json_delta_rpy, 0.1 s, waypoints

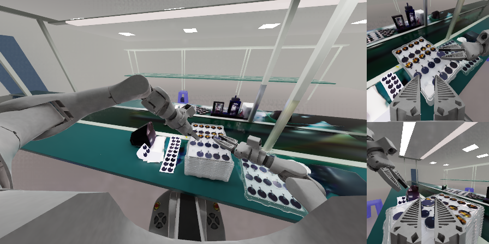R 276 -192 238, 70 72 -4, 72 -70 -1, 43. L 251 -38 271, 38 -48 -79, -78 -63 0, 47. Base. Camera -236 24 658, 86 1 -51, 1 -100 0

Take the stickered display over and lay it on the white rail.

{"right": {"position": {"x": 8.5, "y": -24.2, "z": 0.0}, "rotation": {"roll": -0.7, "pitch": 0.8, "yaw": -2.5}, "grip": 0.34}, "left": {"position": {"x": -1.3, "y": 20.7, "z": -3.6}, "rotation": {"roll": 0.3, "pitch": 0.4, "yaw": 0.7}}, "base": {"forward": -0.1, "left": -0.1, "turn_left": 0.0}}
